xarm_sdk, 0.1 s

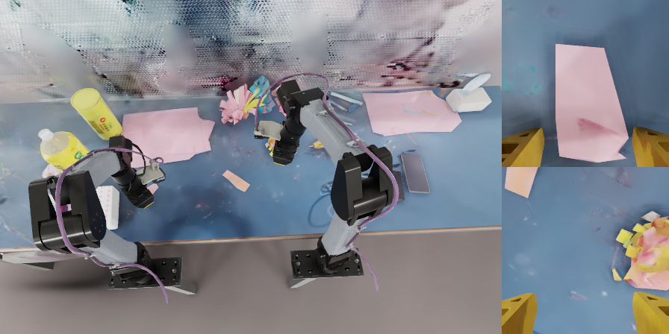R 324 -151 133, 5 20 -98, 96 -26 0, 62. L 245 311 12, -1 1 -100, -79 -61 0, 56. Camera -115 -34 851, 47 -3 -88, -5 -100 0
right.set_servo_cartesian([323.6, -150.9, 132.8, 179.9, -11.7, 74.8])
right.set_gripper_position(564)
left.set_servo_cartesian([245.4, 311.0, 12.2, -180.0, 0.5, -52.2])
left.set_gripper_position(516)

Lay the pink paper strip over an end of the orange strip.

right.set_gripper_position(567)
left.set_servo_cartesian([243.5, 311.0, 8.0, -180.6, 0.4, -52.2])
left.set_gripper_position(407)
